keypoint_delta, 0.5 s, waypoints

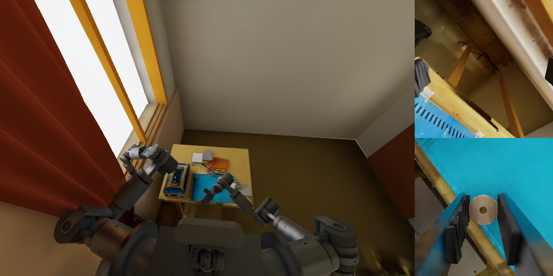R 12 1229 479, -23 96 19, 63 0 77, 22. L -488 1146 558, 1 100 1, -71 0 71, 96. Camera 1277, 1 76 65, 100 -1 0

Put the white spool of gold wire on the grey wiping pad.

R500480501503499503496499495
